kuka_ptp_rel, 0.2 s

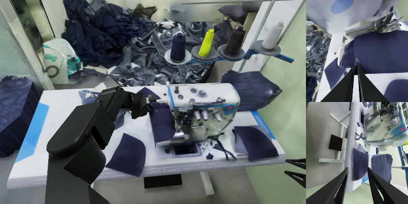R joints 6 73 37 -85 17 -8 -32, 328 -413 82, 63 61 -48, 58 4 81, 47. L joints 67 -18 -72 34 2 -55 23, 621 99 131, 23 -74 -64, -94 1 -35, 8. Camera 121 178 739, 66 -11 -74, -12 -99 5

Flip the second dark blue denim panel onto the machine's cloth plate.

R: GRIP(47.7)
L: PTP_REL {A1 0.03, A2 0.10, A3 -0.06, A4 -0.20, A5 -0.13, A6 0.04, A7 0.14}
L: GRIP(0.0)
